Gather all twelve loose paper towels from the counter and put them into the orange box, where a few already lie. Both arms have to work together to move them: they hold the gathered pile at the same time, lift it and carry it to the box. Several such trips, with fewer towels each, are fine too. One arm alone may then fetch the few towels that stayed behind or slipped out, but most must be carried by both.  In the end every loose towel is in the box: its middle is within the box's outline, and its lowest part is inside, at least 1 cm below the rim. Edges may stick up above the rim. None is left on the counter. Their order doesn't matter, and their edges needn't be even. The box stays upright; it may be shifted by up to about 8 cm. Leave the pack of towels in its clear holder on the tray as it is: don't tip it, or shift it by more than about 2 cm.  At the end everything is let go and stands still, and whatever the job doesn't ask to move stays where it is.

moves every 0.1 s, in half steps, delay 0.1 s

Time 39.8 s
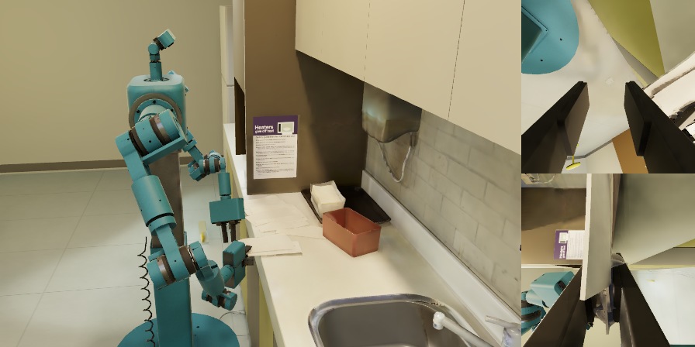C520 R490719647540500592500600500010e455662530 L470723667513587452583464458030e442675775

L502500531485502476500
L504502529485502476500e433534559
L501504518492502487500e451522529
L501502510490502486540
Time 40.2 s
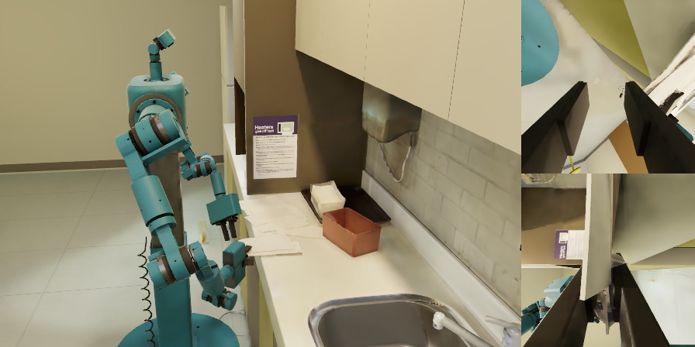C520 R490719647540500592500600500010e455662530 L470724672525579444576448460030e431681786

L509496509486502474540
L506500511484502471530
L505504509484502473515
L505502505484502473500
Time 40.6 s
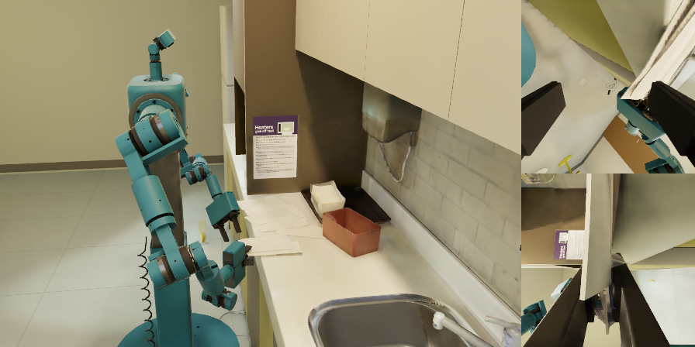C520 R490719647540500592500600500010e455662530 L473721672539563433561428467072e419684794

L507502505484504471500
L508500503484504471500
L506502503484502473500e407514499
L508502503482502473500e396514481
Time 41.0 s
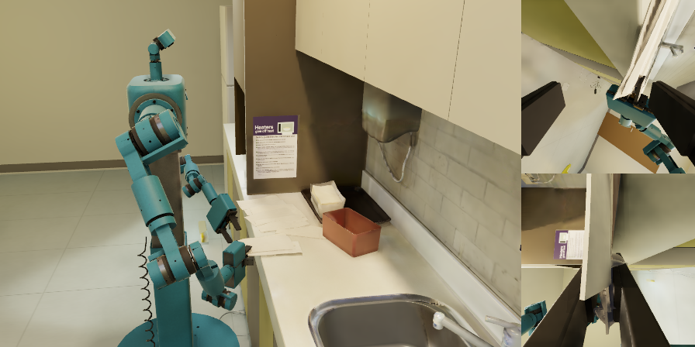C520 R489719647540500592500600500010e455662530 L475720673549544425541412476072e402687796

L507508505484502473500
L510504503484502471500
L510498499481500475500
L512498500481500475500
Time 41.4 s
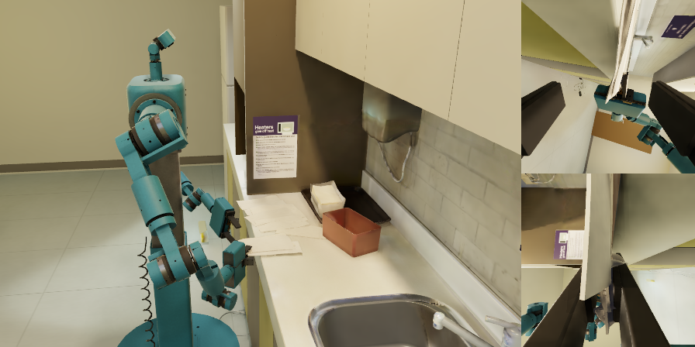C520 R489719647540500592500600500010e455662530 L477719673554521419519403488072e383689786

L510502499479502475500
L507502497486502484500
L507502497493500491500
L507498497495500491500
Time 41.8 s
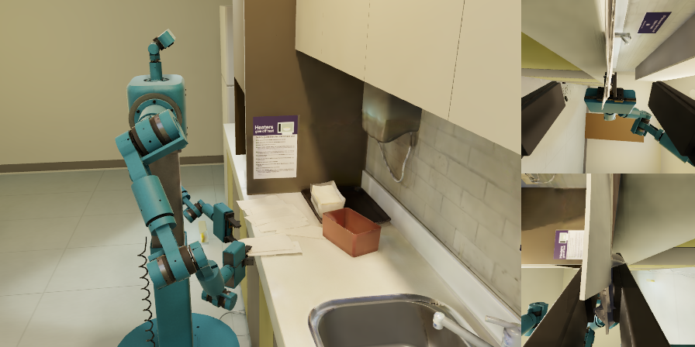C520 R489719647540500592500600500010e455662530 L478719672555504417504400497072e376688773

L507502497495500493500
L504502499
L504500499
L505500497
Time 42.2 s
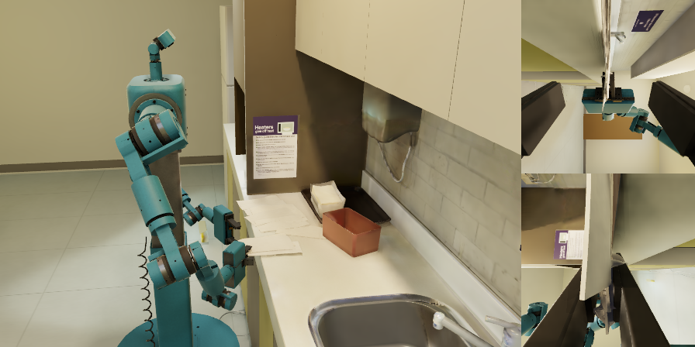C520 R489719647540500592500600500010e455662530 L479719672555501417501400500072e377688770

L503500496
L503500496
L503502496e511502508
L503502496e511502510
